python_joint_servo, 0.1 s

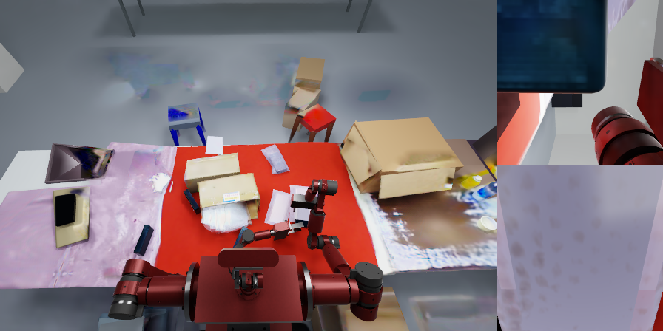R joints 138 -92 -86 -97 -8 144 1, 423 -304 149, 0 0 -100, -14 -99 0, 91. L joints -80 -125 134 -77 -53 35 -7, 338 -279 124, 20 -98 0, 0 0 100, 57. Camera -90 -1 1381, 55 0 -83, -1 -100 0
right.servo_j([2.405, -1.608, -1.501, -1.689, -0.135, 2.521, 0.015])
right.gripper.move(0.091)
left.servo_j([-1.398, -2.177, 2.336, -1.344, -0.922, 0.615, -0.122])
left.gripper.move(0.057)

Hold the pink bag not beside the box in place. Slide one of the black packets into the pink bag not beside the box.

right.servo_j([2.405, -1.611, -1.489, -1.680, -0.153, 2.508, 0.042])
right.gripper.move(0.070)
left.servo_j([-1.365, -2.167, 2.362, -1.390, -0.853, 0.632, -0.178])
left.gripper.move(0.074)
